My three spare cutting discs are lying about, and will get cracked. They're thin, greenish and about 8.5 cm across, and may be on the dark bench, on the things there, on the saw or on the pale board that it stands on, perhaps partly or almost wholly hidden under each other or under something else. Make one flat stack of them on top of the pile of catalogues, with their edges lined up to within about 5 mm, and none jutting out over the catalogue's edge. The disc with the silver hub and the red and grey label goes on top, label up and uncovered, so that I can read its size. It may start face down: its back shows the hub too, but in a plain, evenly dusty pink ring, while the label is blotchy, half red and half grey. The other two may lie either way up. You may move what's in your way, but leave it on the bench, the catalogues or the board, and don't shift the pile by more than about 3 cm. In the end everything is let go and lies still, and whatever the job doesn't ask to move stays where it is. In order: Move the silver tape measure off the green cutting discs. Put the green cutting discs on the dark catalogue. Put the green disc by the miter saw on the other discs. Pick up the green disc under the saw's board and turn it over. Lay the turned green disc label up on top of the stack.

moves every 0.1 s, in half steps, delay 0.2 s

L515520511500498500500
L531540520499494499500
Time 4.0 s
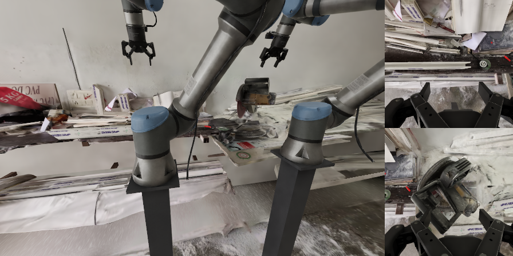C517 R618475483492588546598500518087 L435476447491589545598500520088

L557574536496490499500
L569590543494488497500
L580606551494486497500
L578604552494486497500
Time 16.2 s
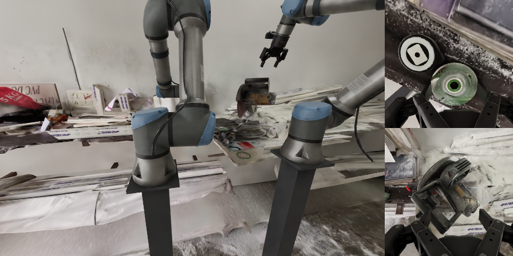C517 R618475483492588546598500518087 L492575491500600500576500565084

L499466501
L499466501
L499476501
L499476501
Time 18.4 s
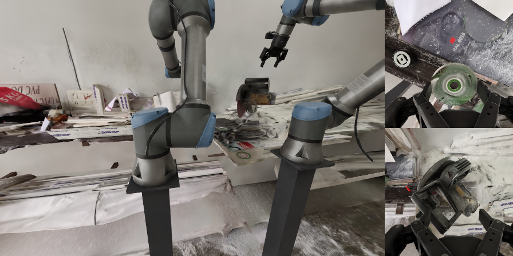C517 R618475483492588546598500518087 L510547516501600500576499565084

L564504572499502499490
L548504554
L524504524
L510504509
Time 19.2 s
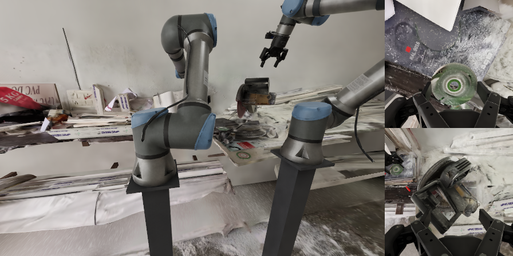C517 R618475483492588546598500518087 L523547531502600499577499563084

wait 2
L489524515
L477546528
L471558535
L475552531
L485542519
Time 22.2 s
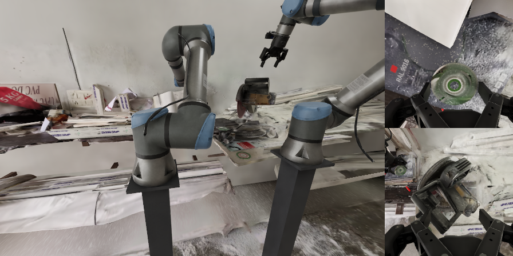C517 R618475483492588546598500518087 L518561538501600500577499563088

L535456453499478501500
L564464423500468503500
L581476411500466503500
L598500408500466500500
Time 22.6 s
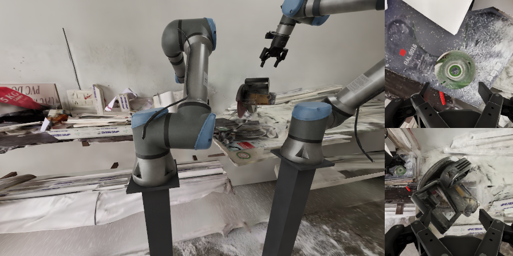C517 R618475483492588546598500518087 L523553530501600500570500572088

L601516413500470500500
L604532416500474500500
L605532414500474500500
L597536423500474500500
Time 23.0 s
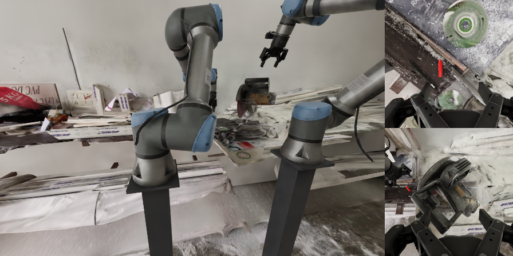C517 R618475483492588546598500518087 L542555514500600500554500584088

L589540429500474500500
L560552452500484500500
L537564469497494500500
L515566489
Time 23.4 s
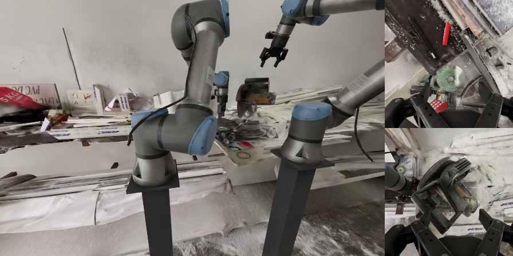C517 R618475483492588546598500518087 L558562501500600501540499591088

L510564492
L503550497
L501540496
L500522497
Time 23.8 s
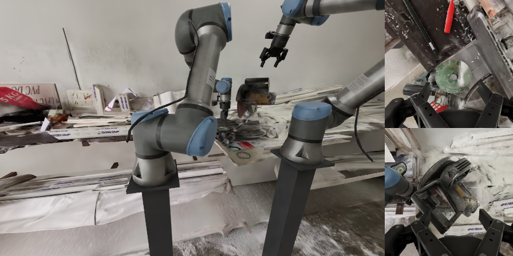C517 R618475483492588546598500518087 L560572500500600500541500591088

L500514497
L501506499
L501506499
hold
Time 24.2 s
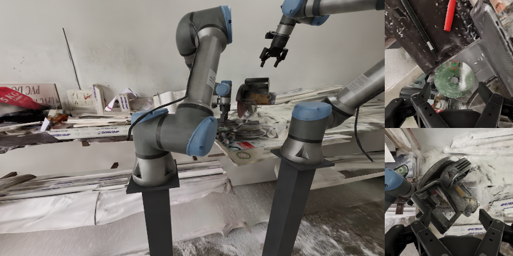C517 R618475483492588546598500518087 L560575500500600500541500591088

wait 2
L500508500
L501516501
L500522503
L500524503501500501500
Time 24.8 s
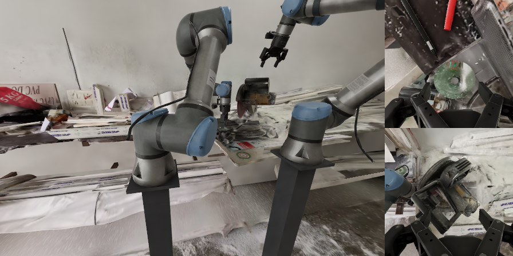C517 R618475483492588546598500518087 L560576500500600500541500591088

L499518501
L500512500
L499508499
L499508499
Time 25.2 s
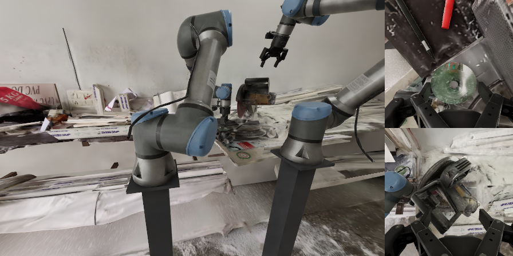C517 R618475483492588546598500518087 L560579500500600501541500591088

L499504501
hold
hold
hold
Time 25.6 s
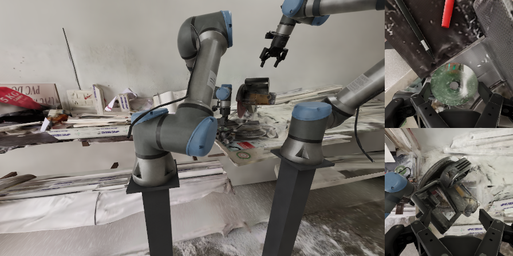C517 R618475483492588546598500518087 L560580500500600500541500591088

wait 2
L499500499500500500489
L499500499500500500489
L500500500500500500489
L500500497500500500492
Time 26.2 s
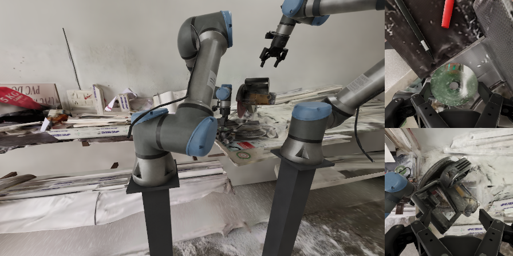C517 R618475483492588546598500518087 L560580500500600501541499591084

L500500497500500500493
L499500499500500500493
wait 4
L499498499
L499496499
L499484499
L500474500
L501466501
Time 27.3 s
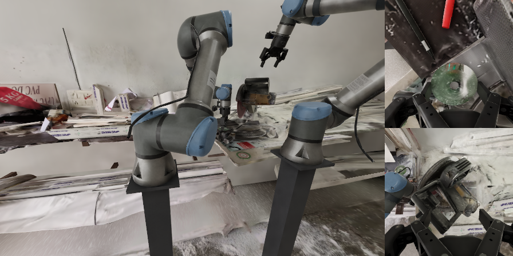C517 R618475483492588546598500518087 L560580500500600500541500591084

L502464504
L503462503
L503462503
L503464503
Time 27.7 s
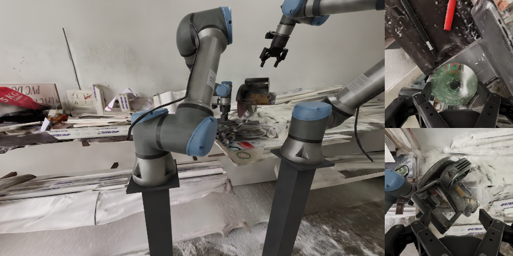C517 R618475483492588546598500518087 L560574500499600500541500591084

L503464503
L501464501
L501474501
L500486503
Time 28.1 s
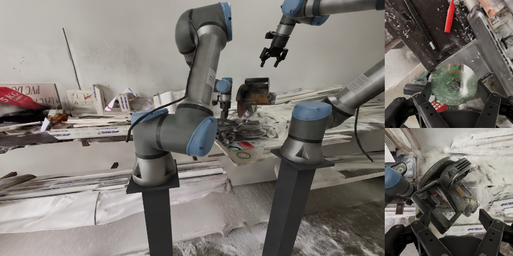C517 R618475483492588546598500518087 L560568500499600500541500591084

L502496504
L502496504
L502496504
hold
hold
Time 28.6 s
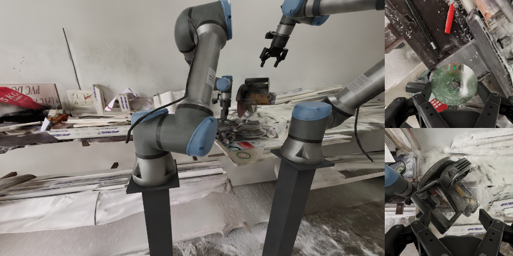C517 R618475483492588546598500518087 L560567500500600500541500591084

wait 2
L485474511
L467450521
L437420545
L419412559
L402426578499522499490
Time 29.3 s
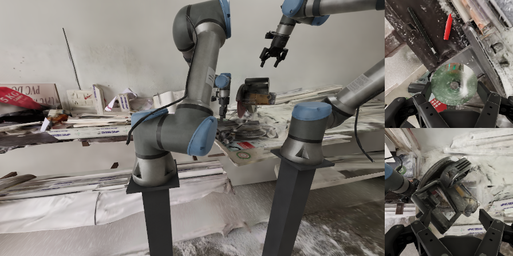C517 R618475483492588546598500518087 L555559504500600501541500591084

L398446586500544497490
L394472596500560497490
L394486596500558497490
L412498579499546499490
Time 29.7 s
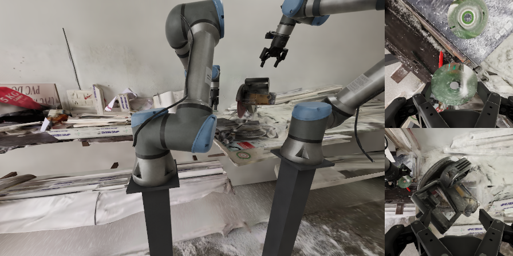C517 R618475483492588546598500518087 L536547519501600501560499580084

L432500560499536499490
L467502530499518499490
L486502512499508499490
hold
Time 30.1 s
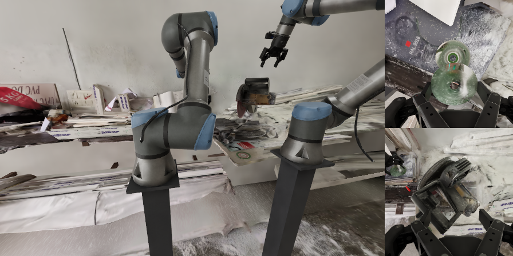C517 R618475483492588546598500518087 L523546532502600500578499563084

hold
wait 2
L491524513
L481546526
L478560534
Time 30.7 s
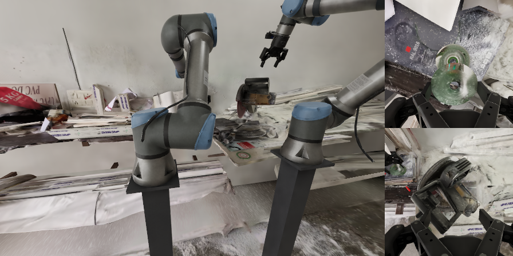C517 R618475483492588546598500518087 L522547532502600499578499563084

L479556529
L487544518
L495536509
L501522501
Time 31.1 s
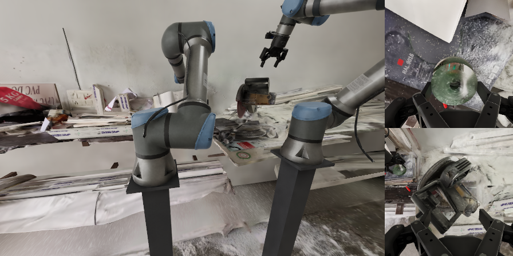C517 R618475483492588546598500518087 L518557537502600499578499563084

L501518499
L501508499
L501506499
L501502499500500500514
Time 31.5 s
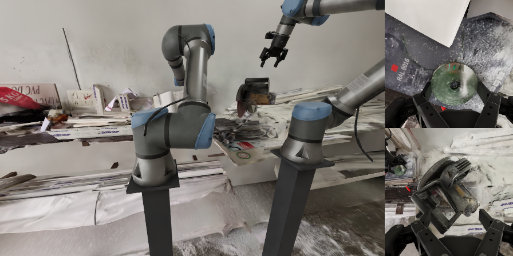C517 R618475483492588546598500518087 L518560537502600500578499563084

hold
hold
hold
hold
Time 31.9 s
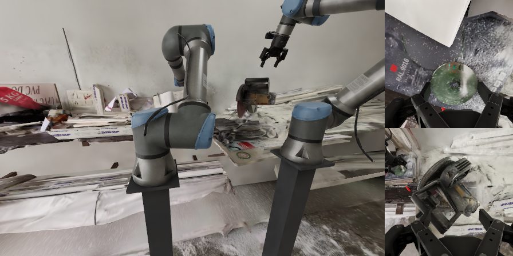C517 R618475483492588546598500518087 L518561537502600500578499563088

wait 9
L501488499
L501474496
L518462465501506501500
L532458438500510503500
L552466401500514503500
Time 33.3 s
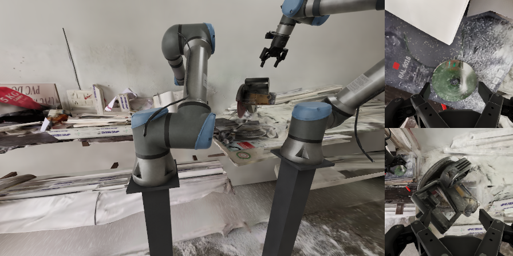C517 R618475483492588546598500518087 L519557536502600500578499562088

L560474387500514503500
L568488375501514501500
L568498375501514501500
L568506375500514500500
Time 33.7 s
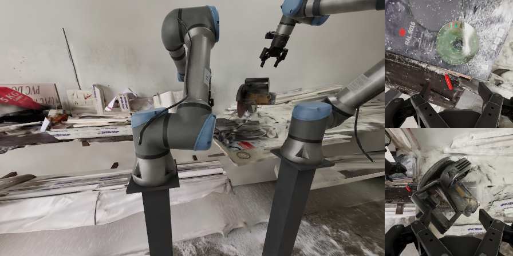C517 R618475483492588546598500518087 L530552516500600500583500555088

L568506375500514500500
L568506375500512500500
L568506375500512500500
L569506376500512500500
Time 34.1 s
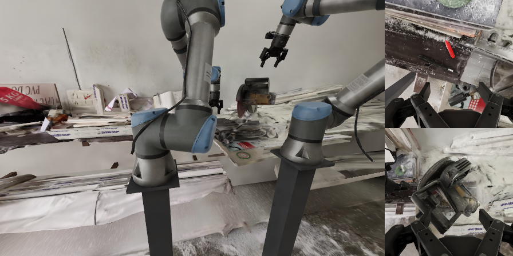C517 R618475483492588546598500518087 L543553492500600500588500548088

L569506376500512500500
L570510375500512500500
L569512374500514500500
L568526378500516500500
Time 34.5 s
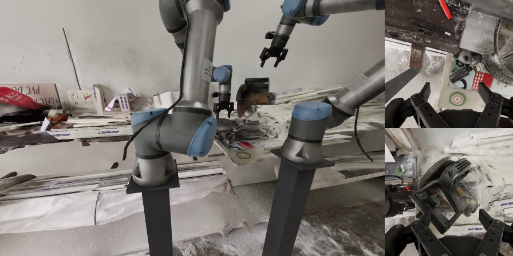C517 R618475483492588546598500518087 L555554469500600500591500541088

L568536381500516500500
L563562392500512500500
L560578401500508500500
L551604420499506501500
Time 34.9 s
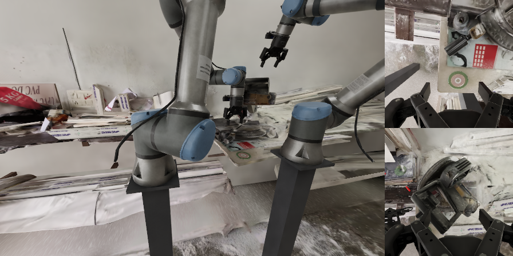C517 R618475483492588546598500518087 L568560447501600500595499532088

L548618430
L534614450499504501500
L525600463500504500500
L512582484
